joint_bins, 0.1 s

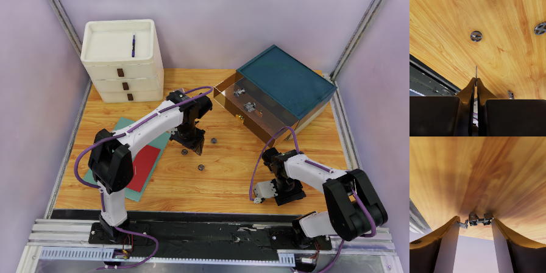R joints 24 81 34 -53 14 -80, 162 -316 14, -6 -29 -96, 96 25 -13, 45. L joints -39 109 96 -76 0 -99, 262 47 127, 1 0 -100, 87 -50 1, 0. Camera -164 1 957, 51 2 -86, 3 -100 -1

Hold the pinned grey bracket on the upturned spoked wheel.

128 124 132 120 128 127 116 128 128 128 128 128 128 0
